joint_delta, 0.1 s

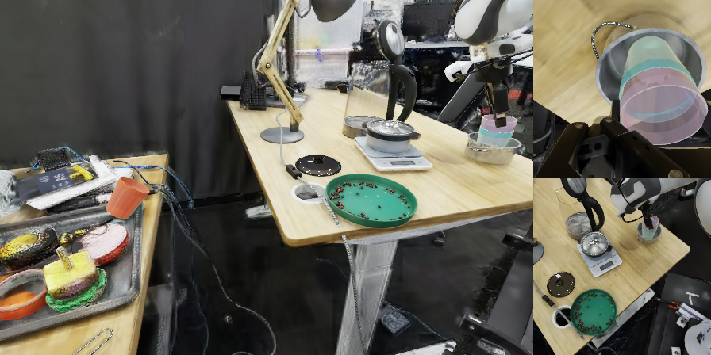R joints -17 22 -29 -119 -12 128 121, 338 -427 106, -35 -11 -93, 36 -93 -2, 75. Camera 206 525 350, 65 -59 -49, -67 -74 -1

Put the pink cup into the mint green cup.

R497495500485501526506485
